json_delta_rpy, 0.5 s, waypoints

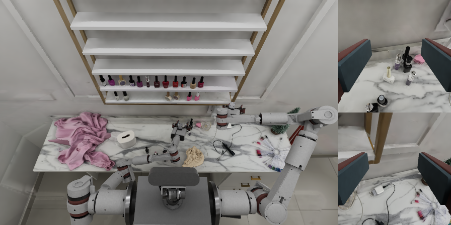R 527 -379 466, 72 -49 -49, -39 -87 30, 59. L 541 -84 241, 83 -24 -50, -24 -97 7, 59. Camera -114 18 1359, 55 0 -83, 0 -100 1

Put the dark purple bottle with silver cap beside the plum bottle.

{"right": {"position": {"x": 0.0, "y": -0.1, "z": 0.0}}, "left": {"position": {"x": -20.1, "y": -54.3, "z": -118.8}, "rotation": {"roll": 3.3, "pitch": -4.9, "yaw": -6.1}, "grip": 0.77}}
